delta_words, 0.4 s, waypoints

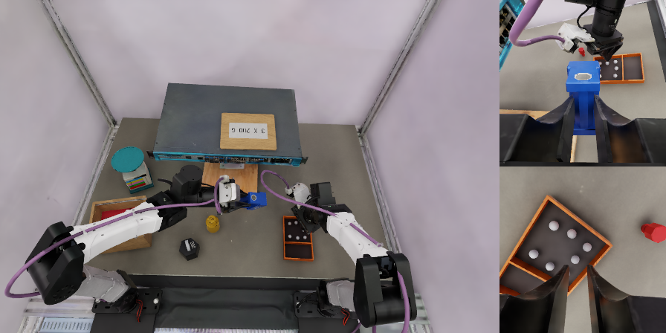R 219 911 387, -21 89 40, 82 -6 57, 23. L 10 733 386, 97 22 12, 7 26 -96, 22. Camera 964, 2 82 57, 100 -3 0

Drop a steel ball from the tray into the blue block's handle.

R left 3 down 31 tipnear 8 tipright 1 close 1 L right 0 close 22
